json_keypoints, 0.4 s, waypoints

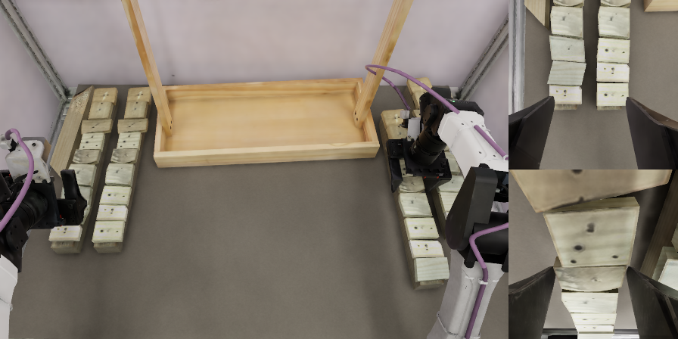R 424 -358 48, 7 0 -100, 0 -100 0, 76. L 304 387 197, 76 1 -65, 2 -100 0, 79. Camera -20 6 875, 51 1 -86, 1 -100 -1
{"right": {"points": [415.8, -358.3, 167.6, 423.7, -310.2, 47.8, 423.8, -406.7, 47.9]}, "left": {"points": [212.8, 385.5, 274.8, 305.1, 337.5, 197.0, 303.1, 436.9, 196.9]}}

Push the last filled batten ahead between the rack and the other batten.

{"right": {"points": [391.2, -359.2, 240.8, 407.4, -331.6, 121.8, 407.8, -387.7, 122.0]}, "left": {"points": [213.0, 385.5, 275.0, 305.3, 337.3, 197.3, 303.3, 437.2, 197.1]}}
